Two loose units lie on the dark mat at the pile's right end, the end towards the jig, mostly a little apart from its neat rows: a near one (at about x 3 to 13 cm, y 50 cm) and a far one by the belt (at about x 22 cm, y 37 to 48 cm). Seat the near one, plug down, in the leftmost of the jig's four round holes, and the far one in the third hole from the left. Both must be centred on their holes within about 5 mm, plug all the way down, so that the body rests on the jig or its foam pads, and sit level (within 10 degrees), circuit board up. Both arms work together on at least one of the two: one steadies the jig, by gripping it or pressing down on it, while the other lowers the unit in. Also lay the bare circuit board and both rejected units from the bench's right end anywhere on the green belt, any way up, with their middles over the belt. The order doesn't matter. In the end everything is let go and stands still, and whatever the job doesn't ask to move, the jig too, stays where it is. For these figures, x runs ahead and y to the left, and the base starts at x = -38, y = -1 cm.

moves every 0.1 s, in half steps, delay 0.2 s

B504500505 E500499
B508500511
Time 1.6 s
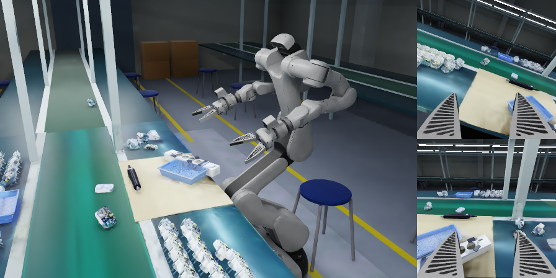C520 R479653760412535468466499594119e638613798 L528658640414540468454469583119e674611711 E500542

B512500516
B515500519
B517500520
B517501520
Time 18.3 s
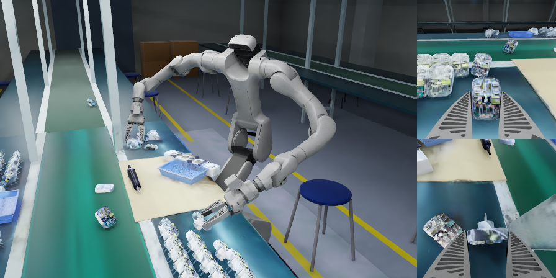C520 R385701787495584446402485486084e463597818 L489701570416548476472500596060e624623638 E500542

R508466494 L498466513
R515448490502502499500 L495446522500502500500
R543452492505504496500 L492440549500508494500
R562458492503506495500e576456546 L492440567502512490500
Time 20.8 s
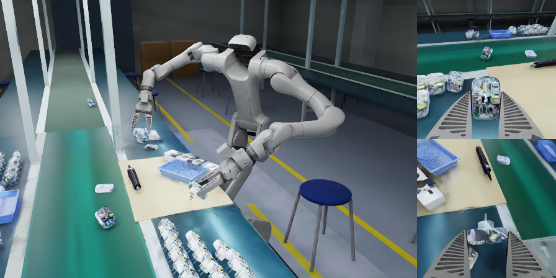C520 R397681774486584448402481497084e489583831 L485679592418557488486500599061e631611636 E500542

R467510431497522515500
R475514437499518511500e518544493
R478514437499518508500e507552489
R470508428498518510500
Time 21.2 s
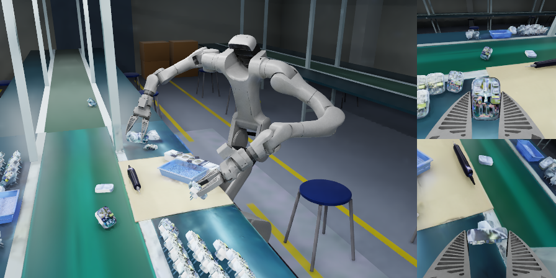C520 R390683762469581451405472513084e494591830 L485679592418557488486500599061e631611636 E500542

R472510427498516510500
R486508449498508504500
R490506445498506501500
R484510435498510501500
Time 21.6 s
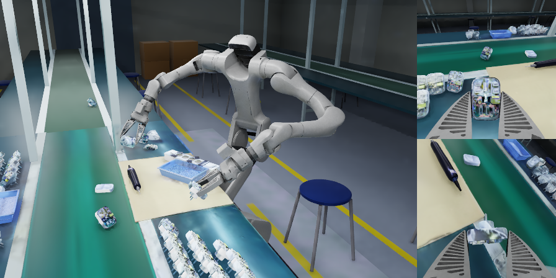C520 R384685750458579454409465523084e492599828 L485679592418557488486500599061e631611636 E500542

R482512421497510503500
R487506445498506501500
R489504444500504500500
R487510432499506498500
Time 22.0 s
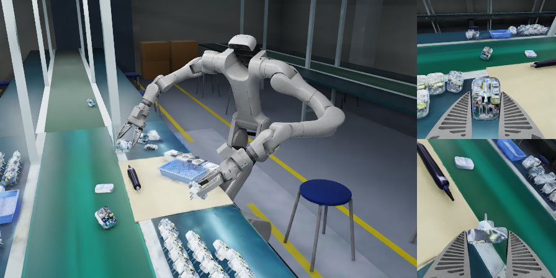C520 R379686740454577457412463529084e485604825 L485679592418557488486500599061e631611636 E500542

R485510418
R489502444499502498500
R487504448499502496500
R488512437499502493500
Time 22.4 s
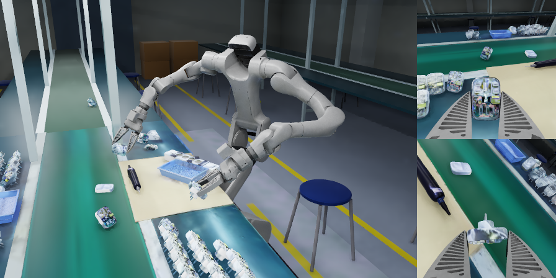C520 R376687728452577458413463532084e475609819 L485679592418557488486500599061e631611636 E500542

R482508423
R486500446499498498500
R489500447498496494500
R492510436498496488500e444512456
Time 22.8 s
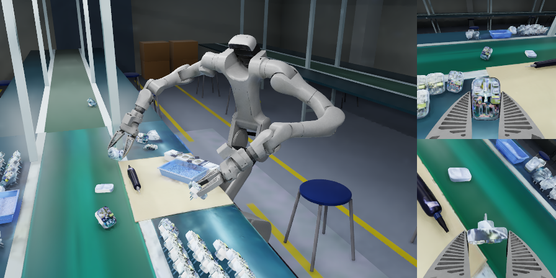C520 R373689717454579458412466533084e465613812 L485679592418557488486500599061e631611636 E500542

R488506424498496488500e433508446
R486494446498498494500
R484496448498494494500
R494514437498492486500
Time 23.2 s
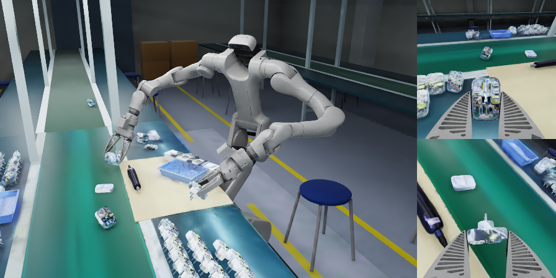C520 R370690706460581456409472531084e454613805 L485679592418557488486500599061e631611636 E500542

R487506427497492487500
R479506432495492491500e452502446 L498500507
R482520436495492491500e462516446 L497500515502502496500
R480518454496496495500 L493500535504504492500
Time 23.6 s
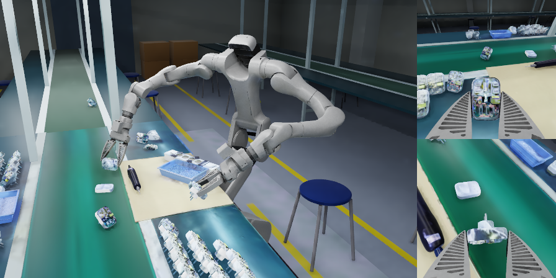C520 R371697695472585454405483526084e446612797 L485678593418557488486500599061e631611636 E500542

R477510473 L489496546504506489500
R488512489e507526486 L488494560504508486500
R500512497e511528491 L488494566505510485500
R506508498 L489494546504508489500
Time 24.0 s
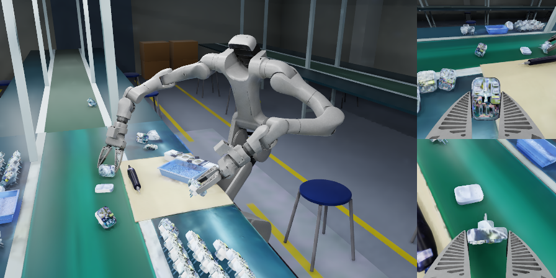C520 R368701689474584453404484524084e442615791 L484679602423563493489498599061e629611633 E500542

R504504499499500498522 L488492542501508489500
R503502500499498498522 L488494560502510487500
R501504502500498500515 L487488550502510490500
R503504503e506516495 L487490550501510492500
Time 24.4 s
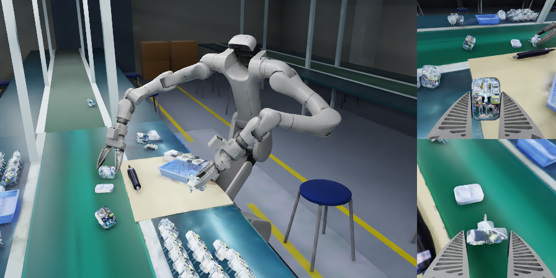C520 R369702688475584451404486524102e444618790 L483679614429571500495495600061e623612629 E500542

R503506503e508518494 L489492562501512489500
R507504496 L489492554502510490500e462490464
R502494499 L487490550499510490500e458484463
R500490500 L490490547497512490500
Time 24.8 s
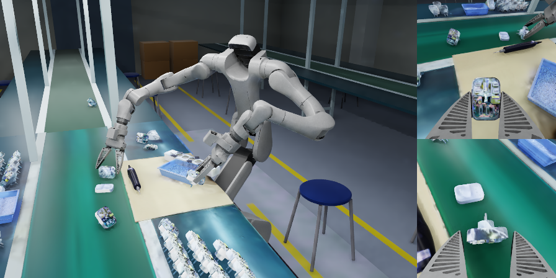C520 R369702689475584452404485524104e444619790 L482679628436576508503492600061e616614624 E500542

R501492502 L491488542496512493500
R504480502 L489490552499514493500
R506464500 L491496563499516490500e446462452
R506470500e502504496 L491490536496510493500e454460458
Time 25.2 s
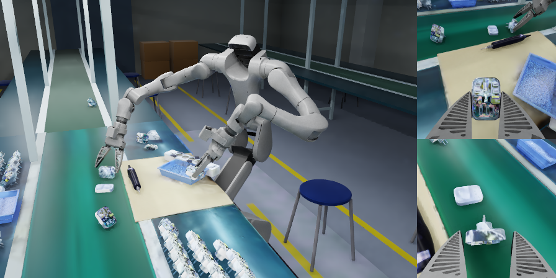C520 R368699689474584452404485524104e444618790 L481679640443581513511491599061e607612618 E500542

R512466508502498499500e504502502 L485484526493510495500
R516454513502496499500 L489492549495514491500
R514466514 L489492546498514494500e444472469
R533484530503488497495 L486488539495514497500
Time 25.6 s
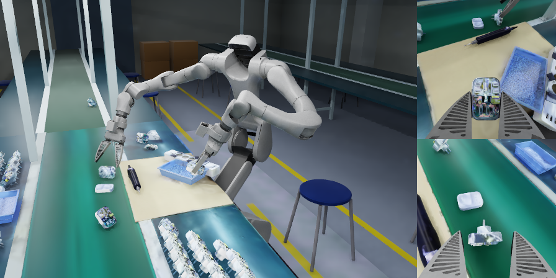C520 R369689689475583451404485523104e444616791 L482680652451585518520491598061e596608611 E500542

R552484543505480496495 L490492553495516494500
R548500544506484498495 L489492546496514495500
R553516547506484495500e534506534 L487492537495512497500e441458477
R555514553505478496500e542508538 L494498545495514494500e435450476
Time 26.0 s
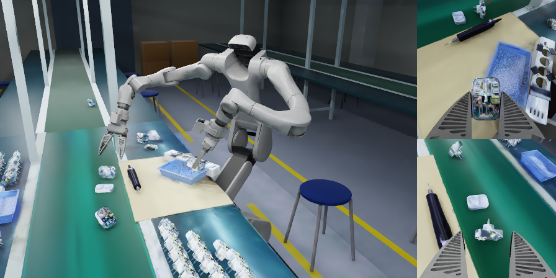C520 R376684694481584450402485513099e446612797 L481679662457588521530492595061e584603606 E500542

R562514558503476497500 L482486541495514497500
R546518545503486497500 L484488527497508500500
R544518546505486496500 L489492533496510498500
R547508552504480499500 L498500547496514495500e434454493
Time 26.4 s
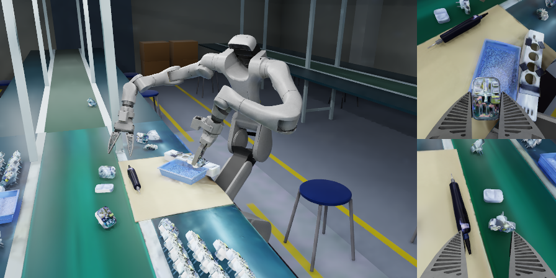C520 R386685701490585449401487498098e453612804 L481679671463590522538493592060e572597604 E500542

R559512560506478498500 L491496555495516497500e422444495
R542516546505486496500 L482488526494508502500
R540514547503486497500 L488492532494510500500
R544508557504480499500 L498500547495514497500e433458510
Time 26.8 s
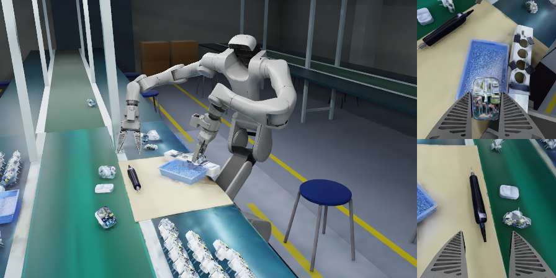C520 R396686708499586449402489484098e459611809 L482680680468592523546495588060e560591604 E500542

R554512564504478499500 L495498556495518497500e421448515
R536510548504486499500 L487492532496512501500
R539510549504486499500e522476526 L491496536496512498500
R545508556504480499500e525466529 L499502548496514495500e433454526
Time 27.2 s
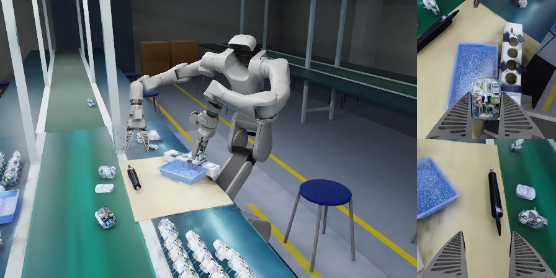C520 R406687716506586450405490471098e464609814 L482680688472593522555496583060e548584606 E500542

R560516564505478496500 L497500555495516497500e424442534
R538514551505486496500 L489494533494512502500
R533510554507486499500e517470520 L494498534494512500500
R539508561506482500500e518460524 L499504543495514497500e443454538
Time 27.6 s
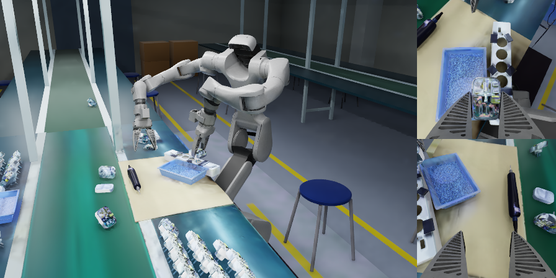C520 R415688723515586452410492458098e468604819 L483680697477595522563498578060e536577611 E500542

R556514568506478498500 L500504550493516498500e436444549
R538512554505486496500 L492498531496510501500
R531512555506486498500e509466513 L495504525497508500500
R540512563507480499500e509456516 L499510527497510500500e468472533
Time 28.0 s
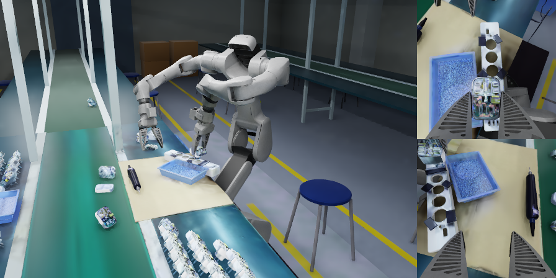C520 R424688731522587455416493446098e471598822 L483681705480596521570499572060e527570618 E500542

R553514565507478496500 L502512530496510498500e466466537
R535510554506486498500 L493504519496506501500
R523510549506488500500 L498506513
R523510549506488500500e506476508 L499510508500502500500
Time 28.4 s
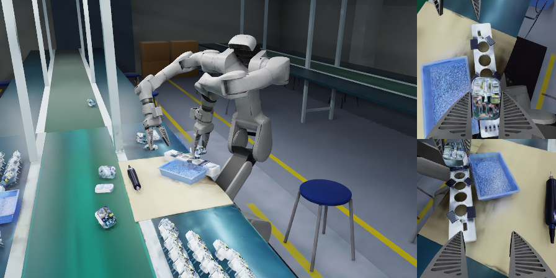C520 R433689739529586459424495435098e472593824 L483683710482596520574500568060e522566623 E500542

R520510546506490500500e504474507 L498510507500502500500e490484513
R517508541507492499500 L500508506e489480515
R511506535506494500500 L493502504
R506506532506494500500 L497504503498502501500
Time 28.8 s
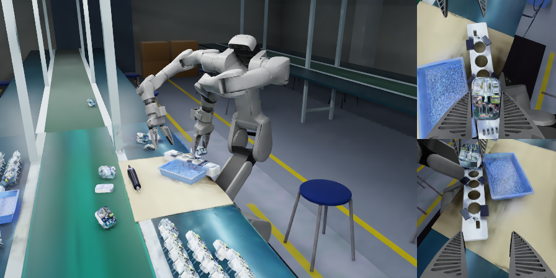C520 R438690744533586462429496429098e473591825 L484684712483596520575500567060e520565626 E500542

R502506530507496502500 L496504501
R501508528505498503500 L496504498
R502506527504496502500 L497506497
R504506526504496502500 L499506498e497490505
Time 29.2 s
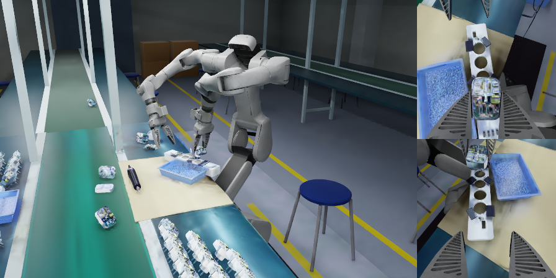C520 R440690746534587464431497427098e473590825 L484684712482596520575501566060e519564627 E500542

R505508527506496500500 L500506500e495488507
R506508529506496500500 L494504500
R504508526506498500500 L497502500
R499508524507500502500
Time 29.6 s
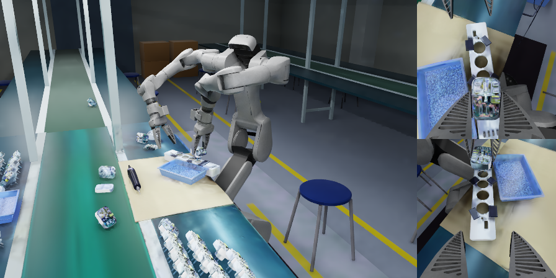C520 R441690746536586464434497425098e474590825 L484685712482597519575501566060e519563627 E500542

R498508525507500502500
R498508523
R495506522
R495506522
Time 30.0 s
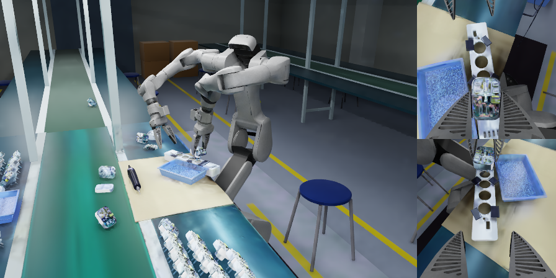C520 R441690747536587465434497425098e474590826 L484685712482597519575501566060e519563628 E500542

R496504514
R497502508
R498500504
hold
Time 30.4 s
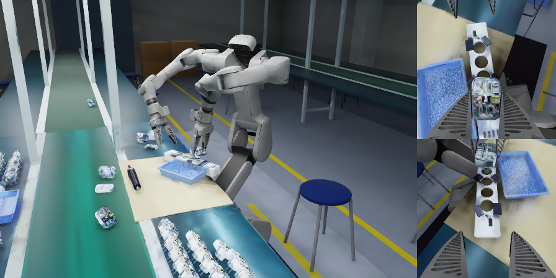C520 R441691749535587467434498425098e474590826 L484685712482596519575501566060e519563628 E500542

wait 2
R502512496
R506524492
R511532488
R507532486
